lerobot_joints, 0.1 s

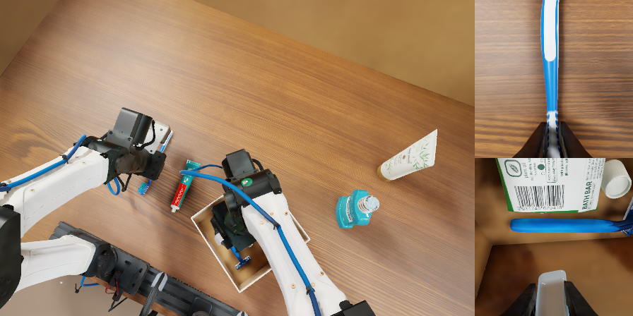R joints 46 108 74 -64 -25 76, 162 21 75, -39 21 -90, -53 -85 4, 20. L joints 4 83 34 -24 0 2, 258 263 15, 27 1 -96, 6 -100 1, 10. Camera 146 -21 778, 26 12 -96, 42 -91 0
{"right_j1.pos": 46.3, "right_j2.pos": 107.9, "right_j3.pos": 73.8, "right_j4.pos": -64.0, "right_j5.pos": -24.9, "right_j6.pos": 76.2, "right_grip.pos": 20, "left_j1.pos": 3.5, "left_j2.pos": 83.4, "left_j3.pos": 33.6, "left_j4.pos": -24.4, "left_j5.pos": 0.4, "left_j6.pos": 1.6, "left_grip.pos": 10}

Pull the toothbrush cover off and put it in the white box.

{"right_j1.pos": 46.8, "right_j2.pos": 111.7, "right_j3.pos": 68.2, "right_j4.pos": -58.7, "right_j5.pos": -26.9, "right_j6.pos": 78.0, "right_grip.pos": 15, "left_j1.pos": 3.9, "left_j2.pos": 83.2, "left_j3.pos": 33.2, "left_j4.pos": -24.1, "left_j5.pos": 0.2, "left_j6.pos": 1.9, "left_grip.pos": 4}
